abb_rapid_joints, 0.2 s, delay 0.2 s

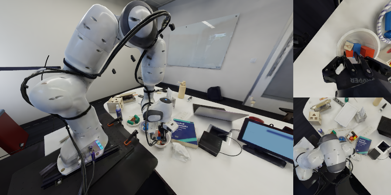R joints -29 40 0 -142 10 183 9, 360 -213 49, 0 1 -100, 75 66 0, 38. Camera -24 -436 631, 64 62 -45, 69 -73 -2
MoveAbsJ [-29.1,40.3,0.2,-142.5,10.0,183.3,9.0], vmax, fine, tool0;
g_MoveTo 37.6;

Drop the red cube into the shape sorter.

MoveAbsJ [-29.1,40.6,0.2,-142.2,10.0,183.4,9.0], vmax, fine, tool0;
g_MoveTo 34.6;
